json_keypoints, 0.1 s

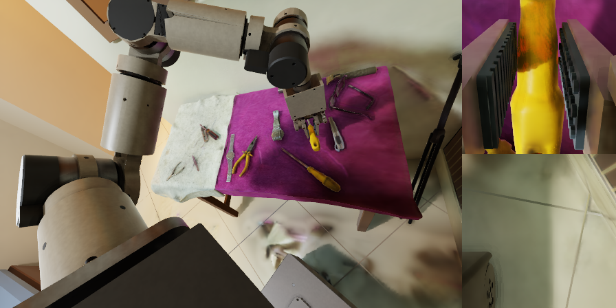R 334 -337 -271, 34 -2 -94, -1 -100 2, 76. L 590 275 65, 0 0 -100, 71 -71 0, 17. Base. Head 49 69. Camera 327 41 579, 12 62 -77, 62 -65 -43
{"right": {"points": [293.7, -334.3, -158.1, 334.8, -289.3, -272.0, 334.1, -384.9, -270.0]}, "left": {"points": [590.0, 275.3, 184.7, 603.2, 262.0, 64.8, 577.0, 288.4, 64.7]}, "base": [0.0, 0.0, 0.000], "head": [0.863, 1.207]}

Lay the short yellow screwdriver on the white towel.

{"right": {"points": [293.8, -334.3, -158.1, 334.8, -289.3, -272.1, 334.1, -384.9, -269.9]}, "left": {"points": [577.2, 300.9, 189.5, 584.2, 293.8, 69.5, 570.2, 308.1, 69.5]}, "base": [0.0, 0.0, 0.001]}
